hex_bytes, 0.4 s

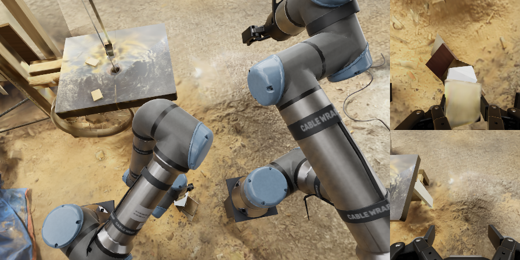R 192 530 510, -10 88 46, 98 1 18, 87. L -83 1231 186, -3 100 -1, 96 4 26, 53. Camera 1455, 0 92 40, 100 0 0

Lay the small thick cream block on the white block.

80080080080080080000C8007F77ED800800800D81
